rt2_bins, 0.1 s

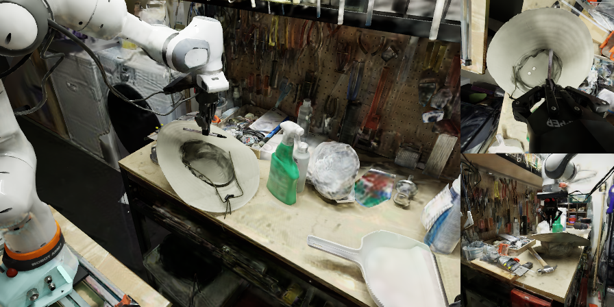R 531 -101 161, -5 4 -100, 95 31 -3, 7. Camera -127 -695 693, 65 49 -58, 60 -80 0

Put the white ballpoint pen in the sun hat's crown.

0 126 122 119 127 127 113 255
